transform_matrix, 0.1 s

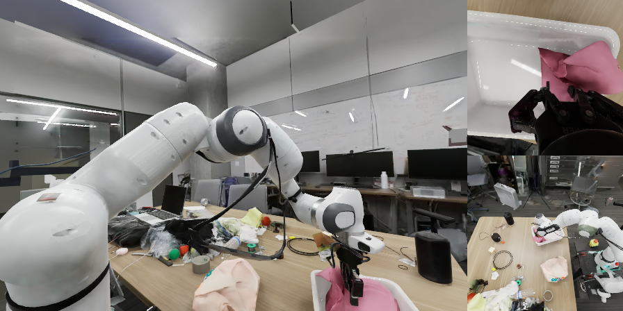R 612 -335 71, 1 1 -100, 93 35 1, 42. Camera -87 -398 519, 81 58 3, 58 -81 -5
matrix: -0.355 0.935 0.010 0.612 0.935 0.355 0.014 -0.335 0.010 0.015 -1.000 0.071; gripper: 0.042

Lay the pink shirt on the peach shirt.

matrix: -0.361 0.933 0.001 0.608 0.933 0.361 0.008 -0.341 0.007 0.004 -1.000 0.039; gripper: 0.002
